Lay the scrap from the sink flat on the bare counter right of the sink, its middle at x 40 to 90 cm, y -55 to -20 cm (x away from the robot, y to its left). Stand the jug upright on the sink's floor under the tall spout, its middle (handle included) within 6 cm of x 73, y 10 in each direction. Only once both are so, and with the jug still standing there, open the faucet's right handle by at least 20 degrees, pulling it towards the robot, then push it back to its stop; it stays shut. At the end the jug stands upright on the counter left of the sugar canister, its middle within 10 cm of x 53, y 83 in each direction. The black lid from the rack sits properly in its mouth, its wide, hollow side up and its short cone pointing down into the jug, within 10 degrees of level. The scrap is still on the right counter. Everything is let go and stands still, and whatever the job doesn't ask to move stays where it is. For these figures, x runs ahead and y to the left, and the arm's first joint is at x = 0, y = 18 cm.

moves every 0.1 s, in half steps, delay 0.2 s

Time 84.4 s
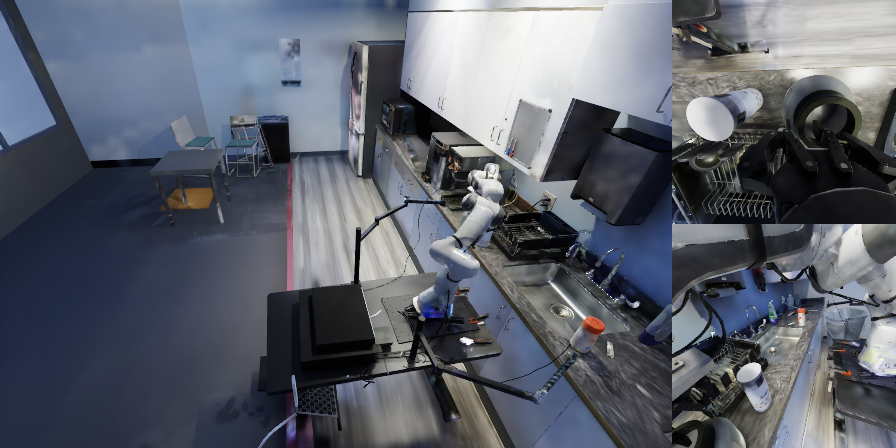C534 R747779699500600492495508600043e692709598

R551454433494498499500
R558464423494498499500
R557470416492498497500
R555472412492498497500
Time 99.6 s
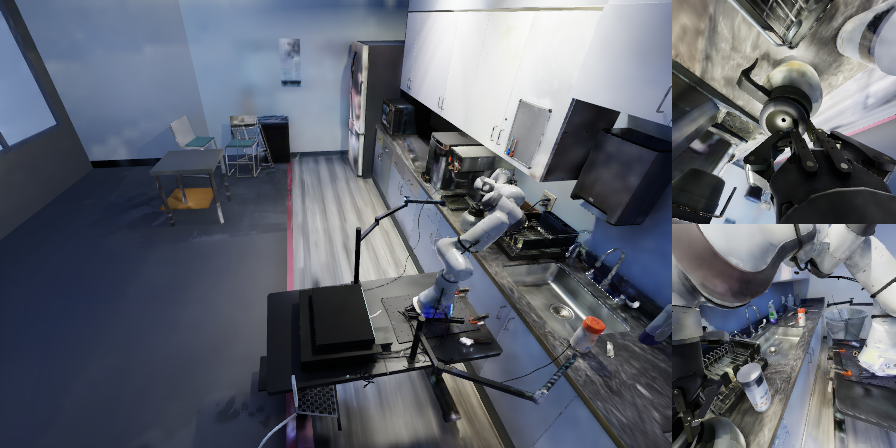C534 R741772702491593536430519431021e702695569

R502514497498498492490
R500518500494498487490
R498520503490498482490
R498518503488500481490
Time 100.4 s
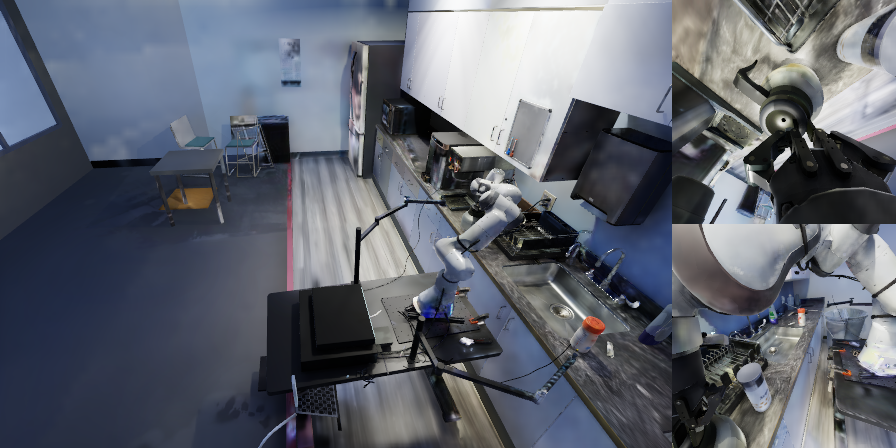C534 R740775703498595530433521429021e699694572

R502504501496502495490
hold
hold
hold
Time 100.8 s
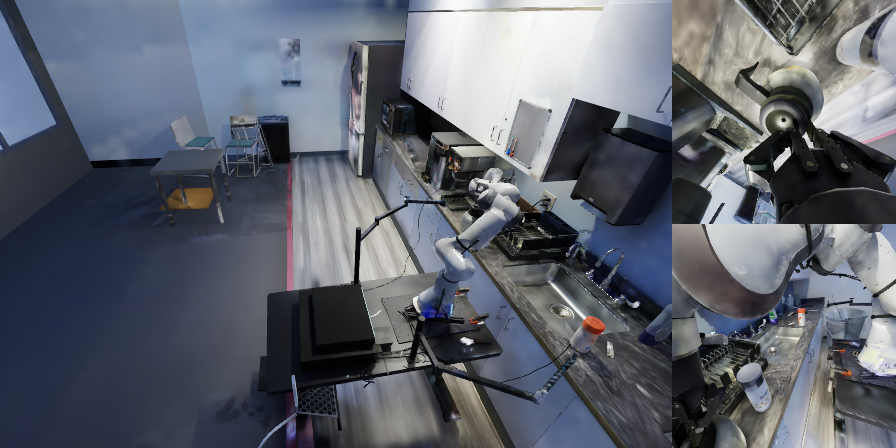C534 R740775703500596529433521428021e698694573

hold
hold
hold
hold
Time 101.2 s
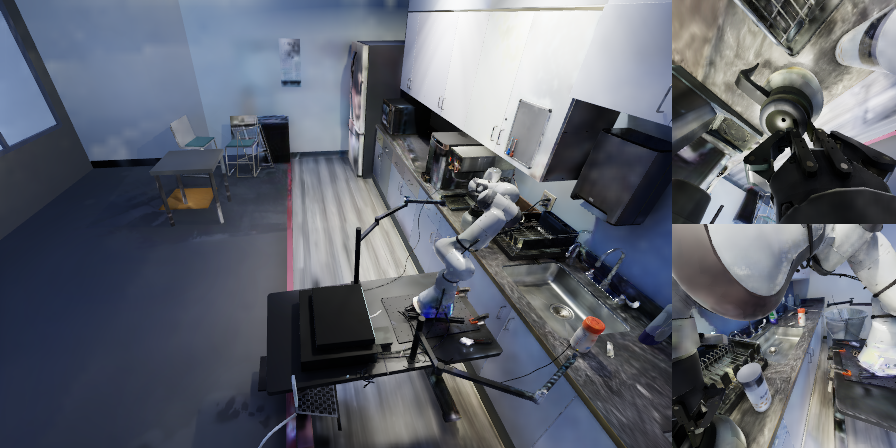C534 R740775703501596528433522429021e698694574

hold
hold
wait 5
R500502500502500501515
R500502500502500501515
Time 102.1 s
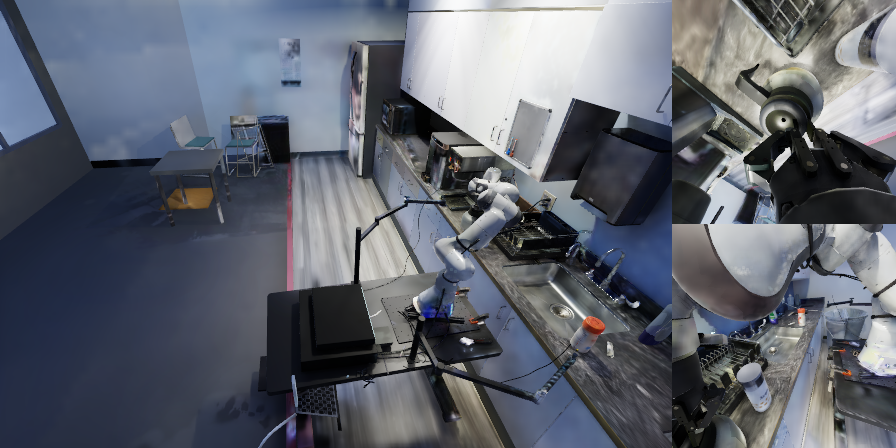C534 R740775703501596528433521429021e698694574

R500502500502500501515
R498502499502498501508
hold
R496498500
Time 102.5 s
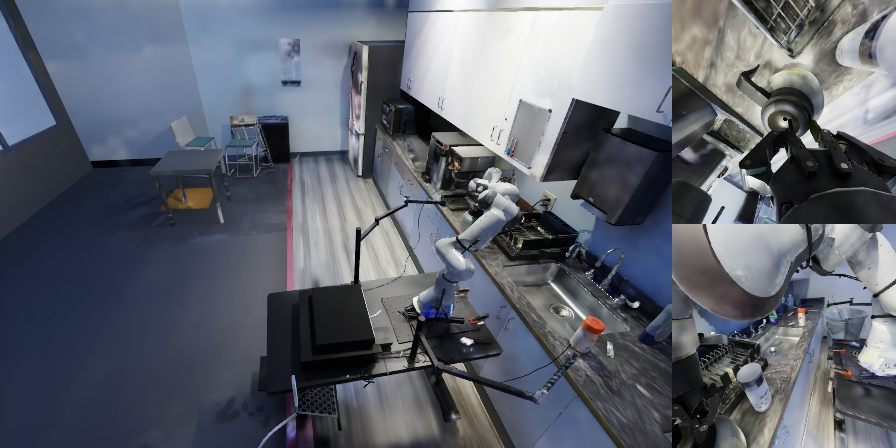C534 R740775703501596528433522429037e698694574

R497492498
R496488495
R496468488
R496450481
R493436462
R491426447
R487428433
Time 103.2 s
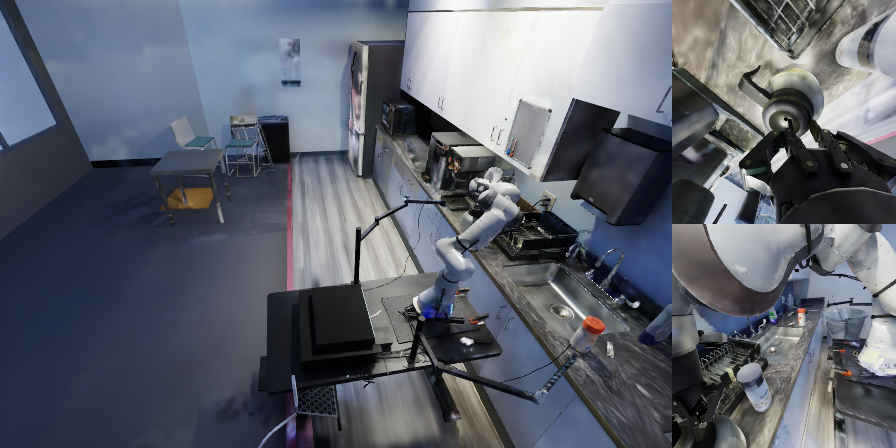C534 R741773702501596529433522429036e698693572

R484434424
R481448432
R479462442
R479476458
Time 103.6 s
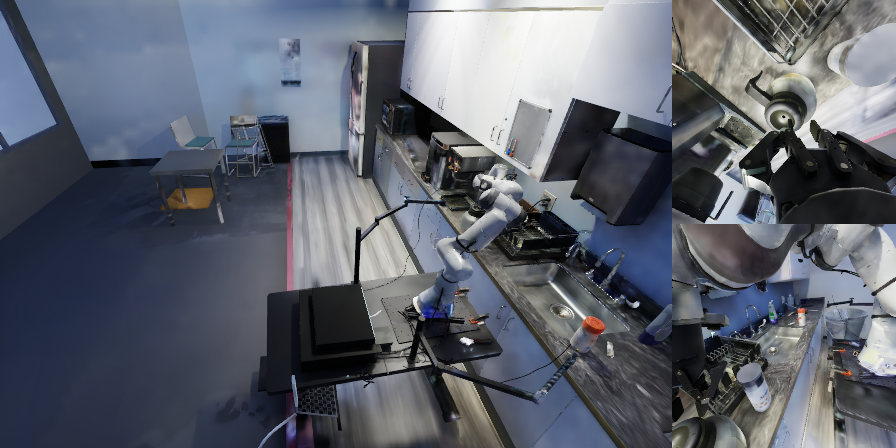C534 R743764695501595530433523430036e696688566

R478484472
R479486480
R481486486
R482486487
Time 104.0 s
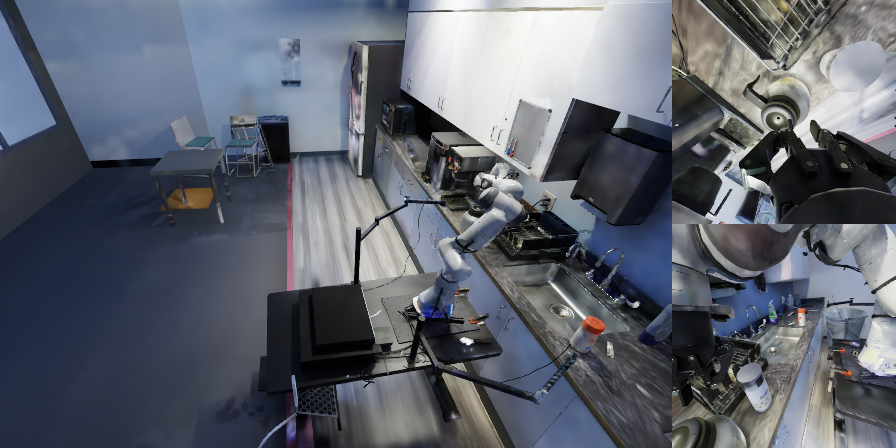C534 R742763691501596529433522429036e694685563

R487486490
R494490491
R496494495
hold
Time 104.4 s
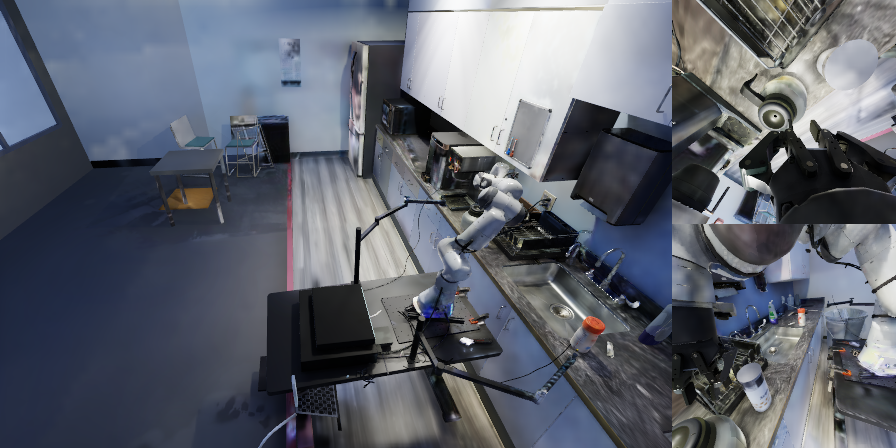C534 R740761690501596528433522429036e692684562

hold
R502502504
R501500506
R503500507
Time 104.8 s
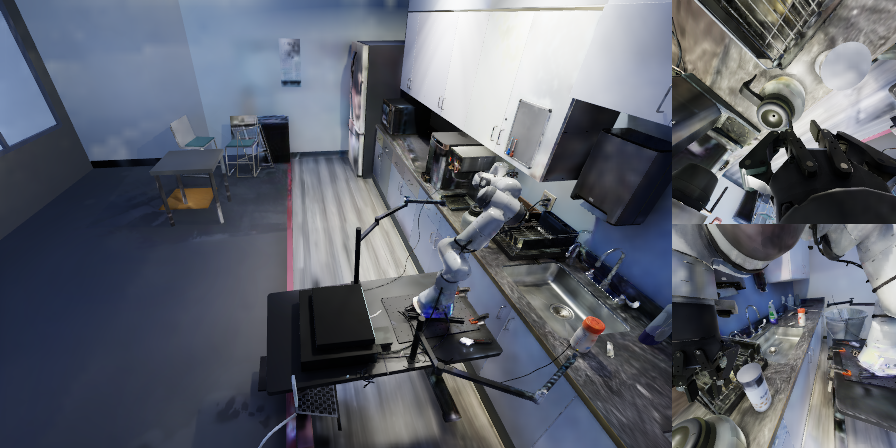C534 R740761689501596528434522428036e691683562

R501500506
R501500506
R501500506
R501500506
R501500506
R501500506
R501500506
R501500506
R501500503
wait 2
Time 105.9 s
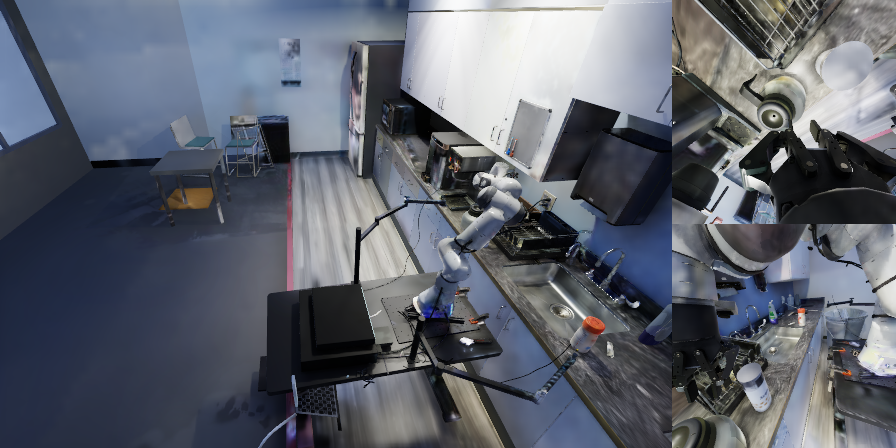C534 R740761689501596529434522429036e692683562

hold
hold
hold
hold
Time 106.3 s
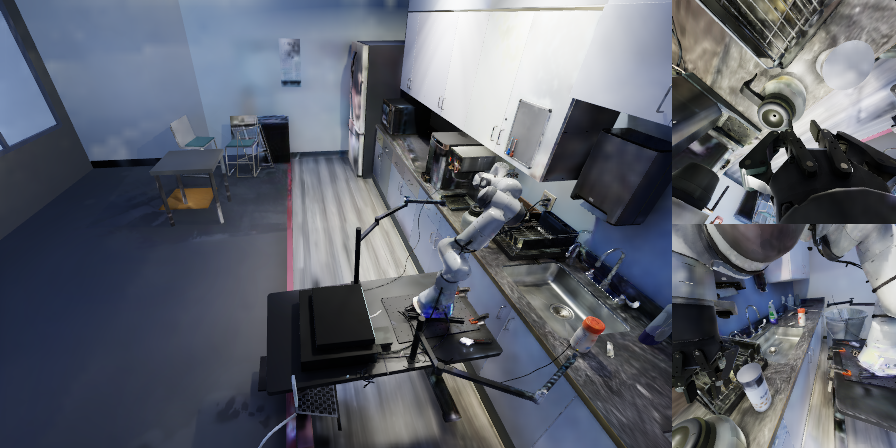C534 R740761689501596529434522429036e692683562

hold
hold
hold
hold
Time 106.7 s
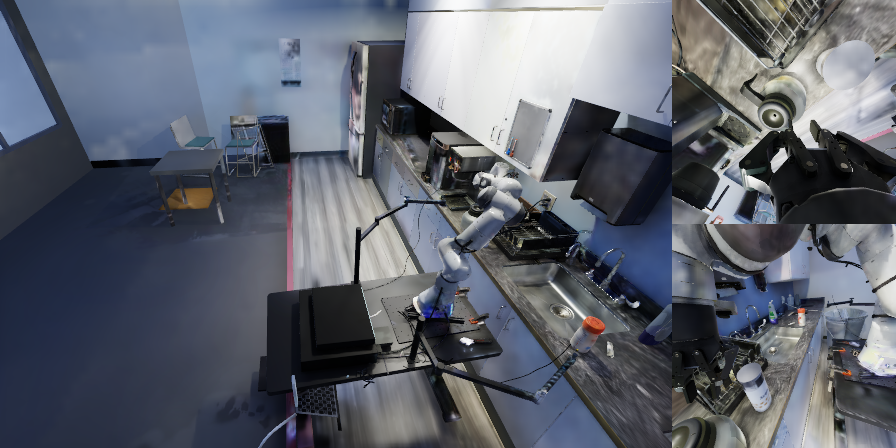C534 R740761689501596529434522429036e692683562

hold
hold
hold
hold
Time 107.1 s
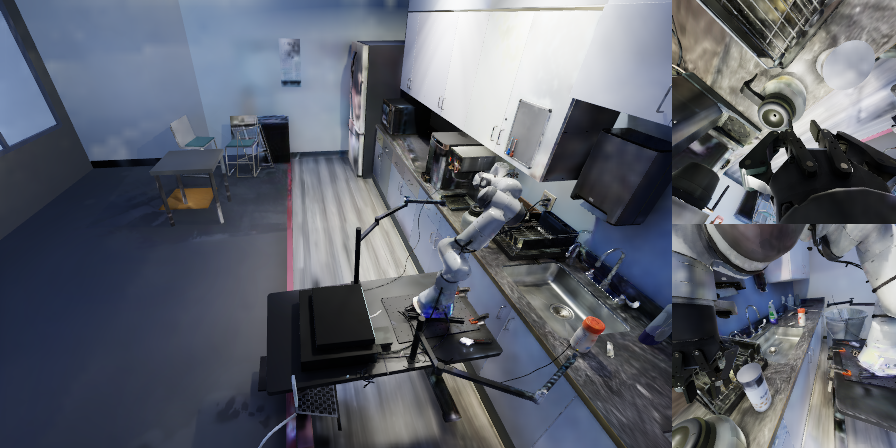C534 R740761689501596529434522429036e692683562

done
